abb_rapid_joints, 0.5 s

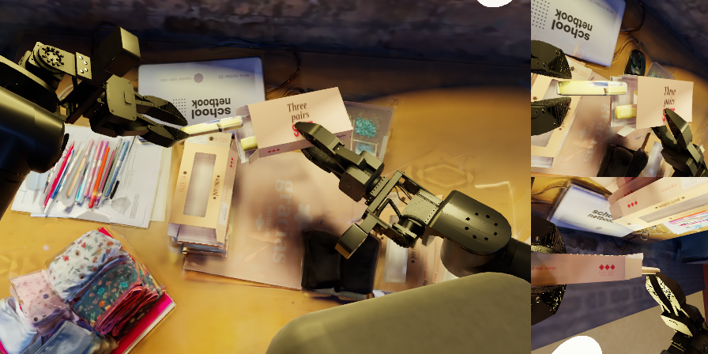R joints -37 -50 77 -110 39 9 -13, 464 27 197, 62 78 -8, 9 3 100, 34. L joints -28 58 -20 -109 15 47 -75, 453 240 214, 10 -63 -77, -96 -28 10, 23. Camera 152 75 869, 31 2 -95, 5 -100 0
T_ROB_R: MoveAbsJ [-37.1,-49.9,76.6,-109.8,39.4,9.2,-12.8], vmax, fine, tool0;
T_ROB_R: g_MoveTo 33.7;
T_ROB_L: MoveAbsJ [-27.6,58.1,-19.9,-108.8,15.5,47.5,-75.0], vmax, fine, tool0;
T_ROB_L: g_MoveTo 22.8;

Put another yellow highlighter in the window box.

T_ROB_R: g_MoveTo 31.2;
T_ROB_L: MoveAbsJ [-35.4,48.4,-28.0,-109.2,11.4,55.2,-72.1], vmax, fine, tool0;
T_ROB_L: g_MoveTo 12.0;
